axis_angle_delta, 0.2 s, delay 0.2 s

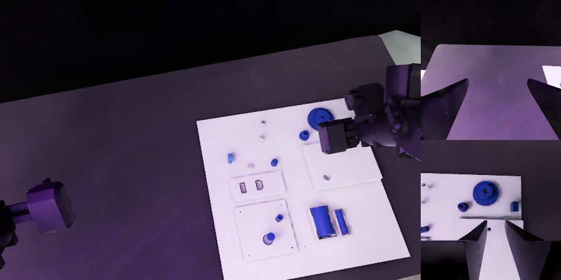R 407 -359 86, 43 -1 -90, -2 -100 1, 25. L 352 245 267, 74 -2 -68, 0 -100 3, 86. Camera 157 -4 754, 40 -8 -91, -21 -98 -1

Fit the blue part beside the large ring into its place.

right position: 3.6 -4.5 -2.4; rotation: 0.37 -0.60 -0.71 1.0; gripper: 2.6
left position: 0.0 0.0 0.0; rotation: 0.14 -0.98 0.14 0.1
